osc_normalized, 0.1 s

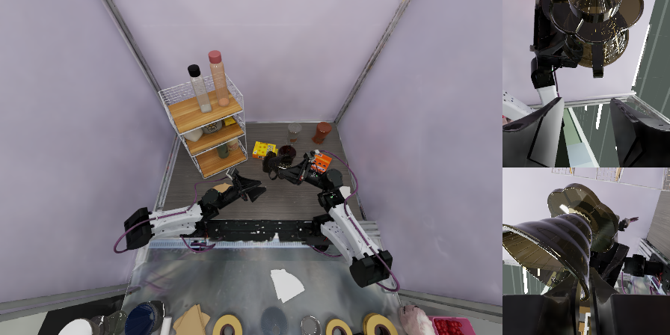R 181 -100 312, 45 89 10, 11 6 -99, 9. L 120 -5 313, 45 -85 27, 10 35 93, 50. Camera -155 16 951, 49 2 -87, 0 -100 -2

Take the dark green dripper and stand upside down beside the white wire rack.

[0.002, 0.000, 0.000, -0.002, -0.005, 0.001, 1.00, 0.000, 0.000, 0.002, 0.000, 0.000, 0.000, -0.15]
